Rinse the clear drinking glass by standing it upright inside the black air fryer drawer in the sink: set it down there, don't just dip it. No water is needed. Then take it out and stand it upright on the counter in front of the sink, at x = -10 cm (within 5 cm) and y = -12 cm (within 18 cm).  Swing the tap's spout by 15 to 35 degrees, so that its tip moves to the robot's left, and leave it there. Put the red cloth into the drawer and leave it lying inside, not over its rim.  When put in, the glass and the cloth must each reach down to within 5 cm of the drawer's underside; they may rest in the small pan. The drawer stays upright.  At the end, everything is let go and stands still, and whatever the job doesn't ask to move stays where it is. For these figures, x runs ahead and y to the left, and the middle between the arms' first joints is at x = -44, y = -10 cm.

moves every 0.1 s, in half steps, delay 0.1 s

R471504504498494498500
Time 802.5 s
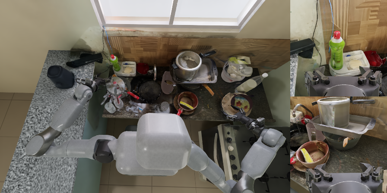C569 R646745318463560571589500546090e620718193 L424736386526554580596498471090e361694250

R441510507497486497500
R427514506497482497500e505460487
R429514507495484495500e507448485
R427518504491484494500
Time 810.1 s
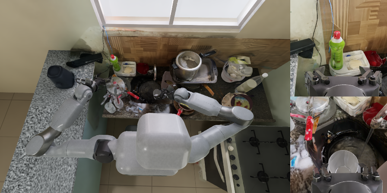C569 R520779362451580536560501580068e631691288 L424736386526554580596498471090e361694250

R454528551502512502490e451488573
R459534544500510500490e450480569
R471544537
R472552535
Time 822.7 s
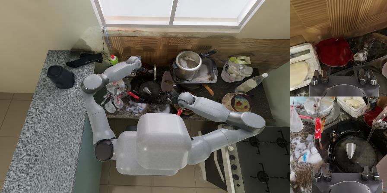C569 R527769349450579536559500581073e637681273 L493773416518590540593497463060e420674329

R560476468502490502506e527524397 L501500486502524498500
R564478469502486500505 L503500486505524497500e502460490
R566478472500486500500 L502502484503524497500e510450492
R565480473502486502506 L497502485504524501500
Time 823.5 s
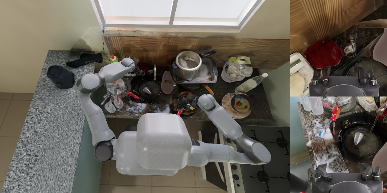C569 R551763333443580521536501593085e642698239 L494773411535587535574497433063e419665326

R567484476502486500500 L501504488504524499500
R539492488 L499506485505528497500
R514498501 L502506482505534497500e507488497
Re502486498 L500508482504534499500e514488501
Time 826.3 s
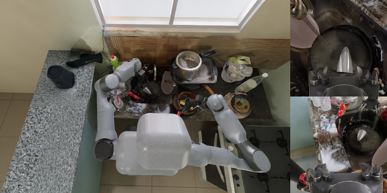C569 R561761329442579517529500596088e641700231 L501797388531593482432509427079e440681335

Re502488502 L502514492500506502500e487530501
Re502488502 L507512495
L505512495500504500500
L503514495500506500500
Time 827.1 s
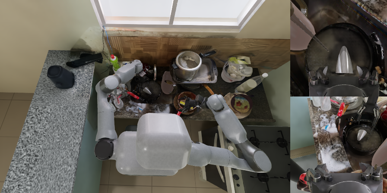C569 R561761329442579517529500596088e641699231 L501802387529594482428509431079e439687335

hold
hold
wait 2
L504530493497502503500
L507558487495502505500
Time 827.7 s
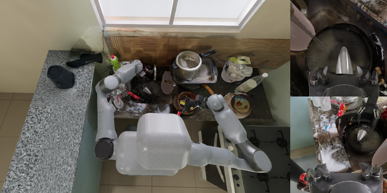C569 R561761329441579517529500596088e641699231 L502802387529594481428508431079e439688335

L507548487495502503500
L504542493495500503500
L503542497497500505500
L506536491
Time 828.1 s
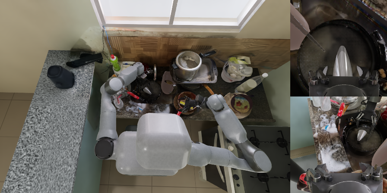C569 R561761329441579517529500596088e641699231 L503812385526594478428504431079e444696335

L506530493497500503500e511540496
L504528499e513542495
L511526494496498501500
L509518498
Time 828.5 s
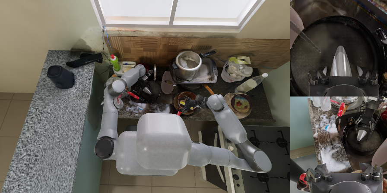C569 R561761329441579517529500596088e641699231 L503819383523594475427500431079e447703335

L508514502
L504514499
L505514497
L504516499
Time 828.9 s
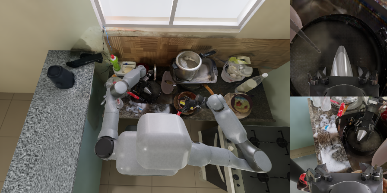C569 R561761329441579517529500596088e641699231 L504822383523594474428499431079e450706334

L502516498
L502510498
L502504500500500500466
L502500500500500500466
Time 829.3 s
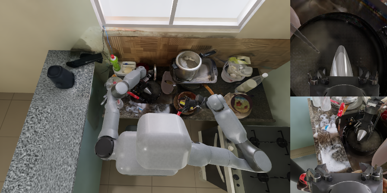C569 R561761329441579517529500596088e641699231 L504824382523594474428499431074e451708334

L502500500500500500476
L502500498500500500484
L502500498500500500483
L502500500500500500483
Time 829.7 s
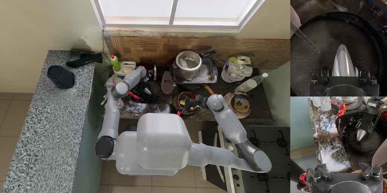C569 R561761329441579517529500596088e641699231 L505824383523594475428499431062e451707334

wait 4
L497480503
L495460505
L495442511503500497490
L493436513506500493490
L494428511508502492490
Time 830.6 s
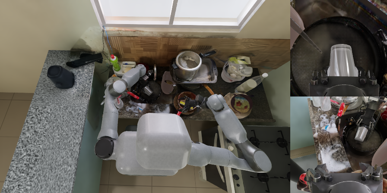C569 R561761329441579517529500596088e641699231 L504816384524594475428500431062e447701335

L494420509510502490490
L494420501514508493490
L491424496517514498490
L491432486520518500490e442434485
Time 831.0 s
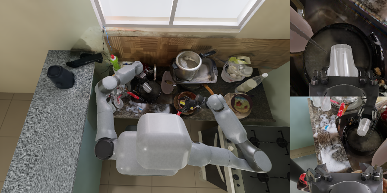C569 R561761329441579517529500596088e641699231 L501801386528595483426510434062e436687334

L485436482524522503490e443436481
L488436479523524505490
L492434480525524506490
L495462485514514503490
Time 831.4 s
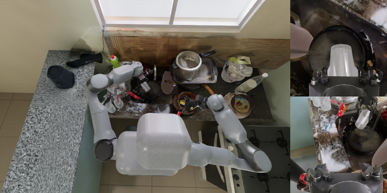C569 R561761329441579517529500596088e641699231 L498789383523597496416518448062e427675331

L496488489
hold
hold
hold
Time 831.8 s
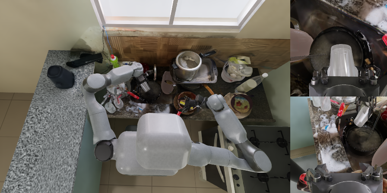C569 R561761329441579517529500596088e641699231 L498786382522598499414519452062e424669329

L504492493512510503490
L508484483525520506490
L512478474527526506490
L511480470525526506490
L510480474527524506490
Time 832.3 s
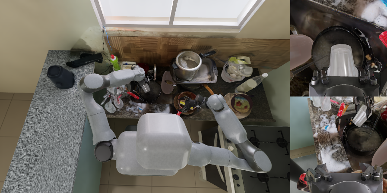C569 R561761329441579517529500596088e641699231 L499783380519597512408522468062e423664327

L512480472527524508490
L513482470525526508490
L515484470525526508490e498480491
L513486470527524506490e500482492
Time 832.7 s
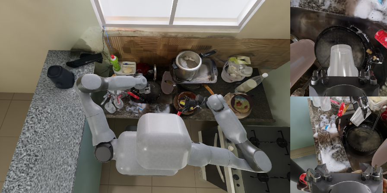C569 R561761329441579517529500596088e641699231 L501779375517594529403521489062e423657325

L518486467525524506490
L516488465524528503490
L520490465524530501490
L516494463521528497490
